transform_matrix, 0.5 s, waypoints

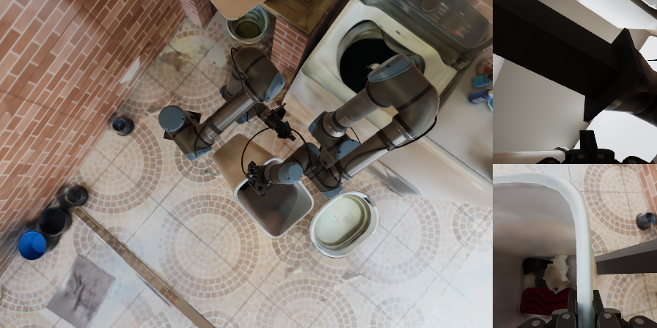R -172 8 927, -11 45 -88, 57 76 31, 14. L 58 -179 676, -51 -83 21, 51 -10 86, 0. Camera -168 33 2199, 3 0 -100, 19 -98 0
right matrix: -0.811 0.574 -0.114 -0.172 0.472 0.756 0.453 0.008 0.346 0.313 -0.884 0.927; gripper: 0.014
left matrix: 0.692 0.507 -0.513 0.058 -0.544 -0.100 -0.833 -0.179 -0.473 0.856 0.207 0.676; gripper: 0.000

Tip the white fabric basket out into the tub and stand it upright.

right matrix: -0.931 0.221 -0.291 -0.293 0.093 0.913 0.398 -0.016 0.354 0.343 -0.870 1.025; gripper: 0.000
left matrix: 0.412 0.602 -0.684 -0.099 -0.812 -0.098 -0.575 -0.205 -0.413 0.793 0.448 0.575
